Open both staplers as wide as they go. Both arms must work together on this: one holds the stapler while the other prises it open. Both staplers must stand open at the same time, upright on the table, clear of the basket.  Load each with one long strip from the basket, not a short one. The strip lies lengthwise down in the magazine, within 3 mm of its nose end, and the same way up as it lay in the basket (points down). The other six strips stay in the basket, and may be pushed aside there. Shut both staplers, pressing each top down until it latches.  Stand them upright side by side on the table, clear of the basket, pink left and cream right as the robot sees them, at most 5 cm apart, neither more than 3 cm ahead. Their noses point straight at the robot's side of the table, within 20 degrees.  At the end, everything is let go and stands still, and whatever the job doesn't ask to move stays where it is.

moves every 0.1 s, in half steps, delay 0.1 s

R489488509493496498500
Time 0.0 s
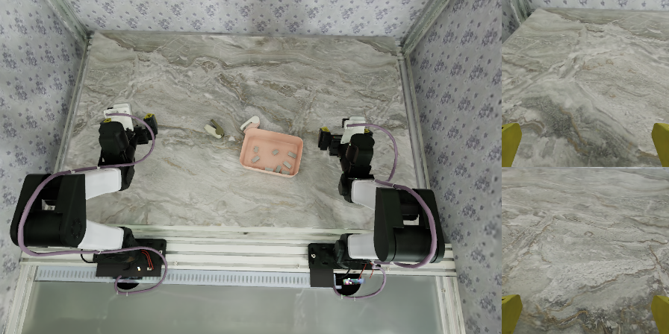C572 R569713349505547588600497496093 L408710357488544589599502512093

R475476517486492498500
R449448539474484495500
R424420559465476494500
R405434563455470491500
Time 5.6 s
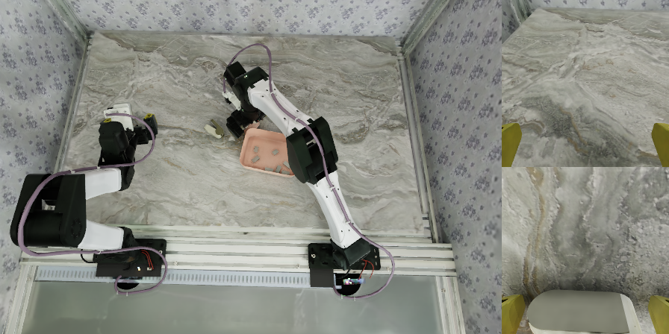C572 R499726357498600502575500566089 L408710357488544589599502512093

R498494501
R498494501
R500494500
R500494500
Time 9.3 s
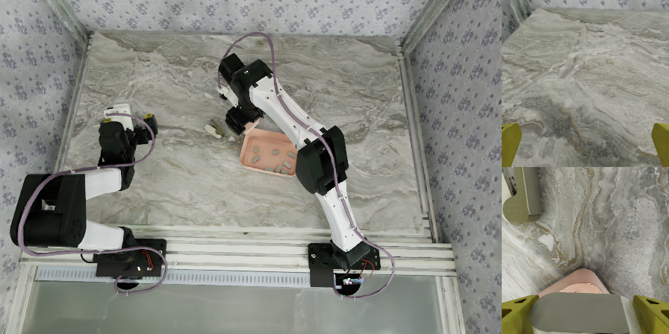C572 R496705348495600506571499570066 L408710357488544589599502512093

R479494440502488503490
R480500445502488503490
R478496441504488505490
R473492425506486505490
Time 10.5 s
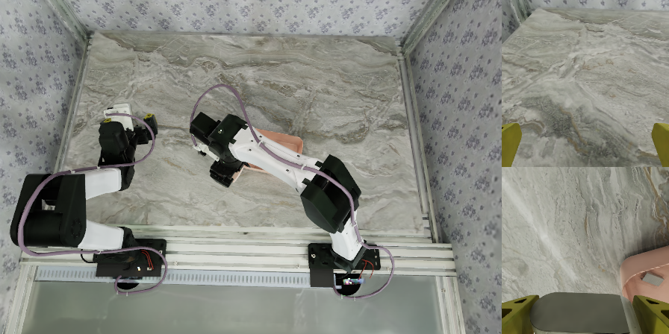C572 R486709311499600501552500586066 L408710357488544589599502512093

R480516445505490506490
R481526452505492506490
R485532464505494509490
R484536467505494509490
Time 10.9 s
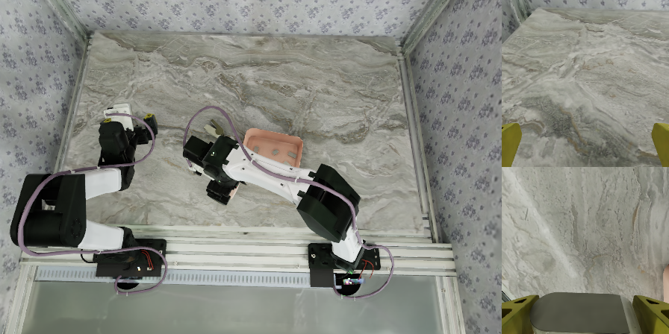C572 R484714301500600500546500589066 L408710357488544589599502512093

R486538478505496509490
R487532493506498511490
R490530503505502509490
R492528503503502508490
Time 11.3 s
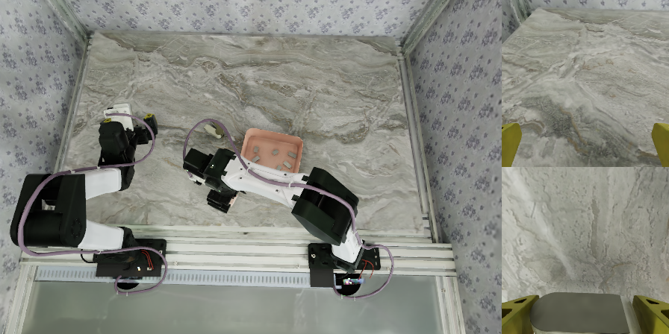C572 R483720298499600501544500590066 L408710357488544589599502512093

R494524502505502506490
R498528501
R502530499
R500528500
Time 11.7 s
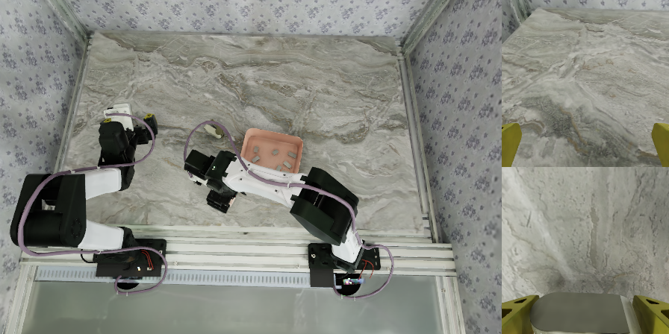C572 R482722299497600502544500590066 L408710357488544589599502512093

R502530499
R502534499
R503532498
R503528498
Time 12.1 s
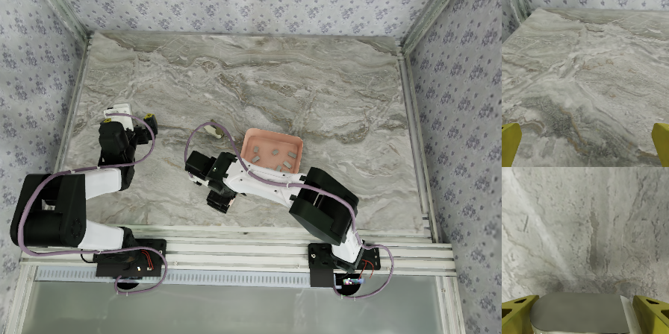C572 R482723299496600502545500589066 L408710357488544589599502512093

R505526496
R506526495
R508526497
R508522497
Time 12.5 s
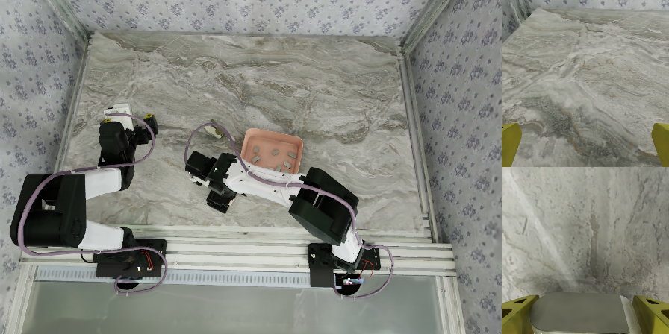C572 R482725299496600502545500589066 L408710357488544589599502512093

R503514500
R500504500
hold
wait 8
R501502502499500498524 L518498491498508501500
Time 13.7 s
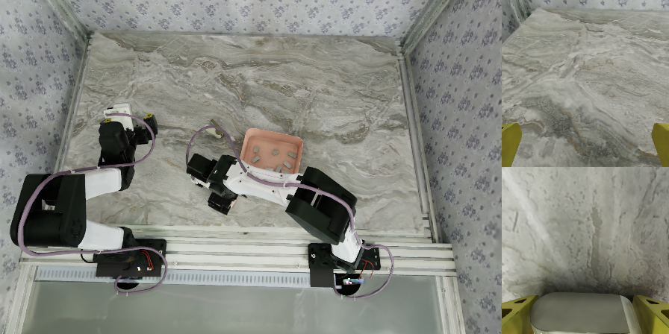C572 R483726298496600502545499589066 L408710357488544589599502512093

R501502502499500498524 L538496483494516502500
R501502502499500498517 L579494475488534504500
L613490466484550505500
R503490500 L636498473482560506500
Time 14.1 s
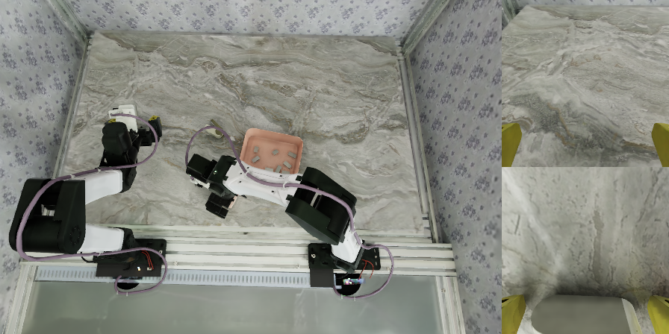C572 R482726298496600503544499590088 L417709354498547588600503501093

R503478500 L642508481479564509500
R501452504505500514500 L644510490479566509500
R502424509514502527500 L644504493482566506500
R500414510525502549500 L644510487482566506500
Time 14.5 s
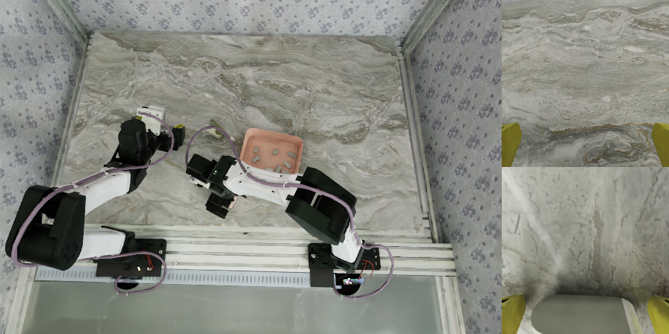C572 R483726298495600503544499590088 L436709353521554582596504473093

R489404516535502572500 L644516477479568506500
R477418520543502585500 L634518487481564505495
R466430524546502593500 L624518500484560502495
R457444520545498594500 L595516505488548501500
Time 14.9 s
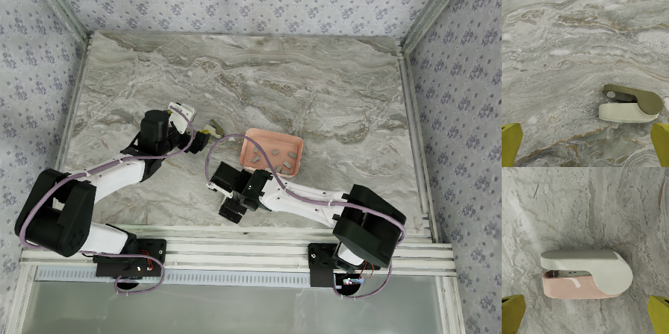C572 R490721295468593518545498589088 L460712353545561565581502442089

R450444521545496594500 L572512502493538500500
R443436524539496583500 L545504496496526501500
R438424525533496573500 L529500495497518500500
R435412527526496560500 L519498495497514500500
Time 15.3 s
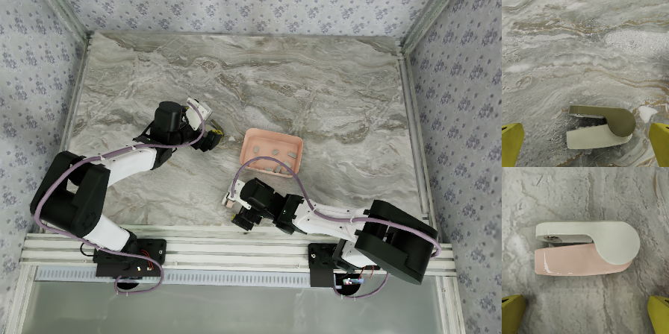C572 R492725294448580529546498589088 L467714353552563557574500433089

R444416523518496547500 L516498498500512500500
R453424518512496536500 L514496499500510500500
R463432514510496530500 L513496500500508500500
R469440512510496525500 L510496500500506500500
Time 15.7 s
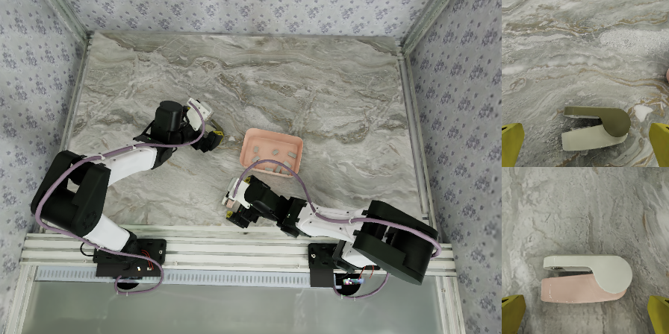C572 R488722296438571534546498589088 L468714353554564555572500430089

R472442509508496524500 L509498498
R476452508506496518500 L505502496
R485470504504498512500
R491486502
